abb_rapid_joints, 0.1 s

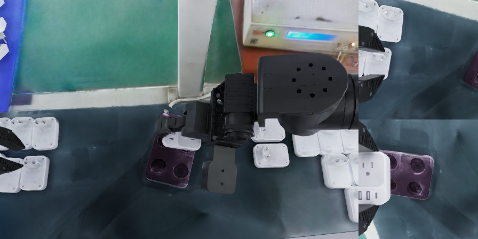R joints -97 -45 111 -124 10 0 58, 350 -7 118, 11 29 -95, 10 95 30, 82. L joints 110 87 102 -117 25 31 -76, 312 363 114, -13 -34 -93, -97 -14 19, 40. Camera 168 3 757, 32 -1 -95, -3 -100 0
T_ROB_R: MoveAbsJ [-97.2,-45.4,110.6,-124.5,10.3,-0.3,58.1], vmax, fine, tool0;
T_ROB_R: g_MoveTo 82.0;
T_ROB_L: MoveAbsJ [110.0,87.5,101.6,-116.6,24.8,30.8,-75.9], vmax, fine, tool0;
T_ROB_L: g_MoveTo 40.2;

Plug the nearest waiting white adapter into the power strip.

T_ROB_R: MoveAbsJ [-97.3,-42.7,110.5,-122.9,7.9,1.6,61.0], vmax, fine, tool0;
T_ROB_R: g_MoveTo 40.7;
T_ROB_L: MoveAbsJ [110.1,87.2,101.5,-119.5,21.5,32.2,-75.4], vmax, fine, tool0;
T_ROB_L: g_MoveTo 39.8;
